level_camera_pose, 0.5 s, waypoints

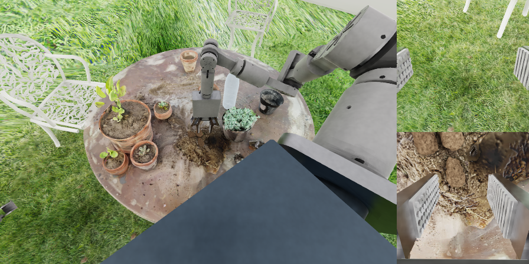R 34 642 463, 0 100 1, 100 0 5, 43. L -720 736 161, -45 68 58, 80 1 60, 81. Base. Head -36 54. Camera 777, 1 82 57, 100 -1 0
R509660366500600501600500505043 L320684290455568558580501560081 B500500500 E500500

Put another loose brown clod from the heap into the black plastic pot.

R506669364501600501599499510045
